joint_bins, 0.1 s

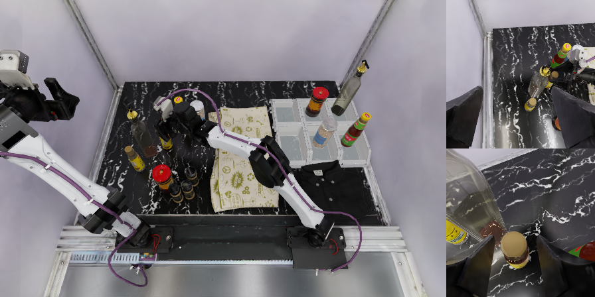R joints 53 142 121 1 -11 -4, 392 269 143, 40 86 -32, 91 -42 -1, 54. L joints 55 82 127 -78 57 28, 249 439 475, 95 -9 -30, -9 -100 1, 86. Camera -189 13 951, 51 1 -86, 0 -100 -1

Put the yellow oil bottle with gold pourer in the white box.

128 128 128 128 128 128 142 128 128 128 128 128 128 255
